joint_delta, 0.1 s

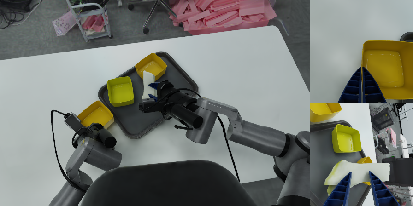R joints -39 -50 51 -116 -20 46 -112, 467 -42 179, 64 49 -59, 70 -4 72, 37. L joints -7 20 -31 -119 -22 96 16, 360 239 81, 51 38 -77, 66 -75 7, 2. Camera 120 -21 904, 38 -4 -93, -9 -100 0

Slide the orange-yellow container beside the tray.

R500500500500500500500494 L485487522525493511481498
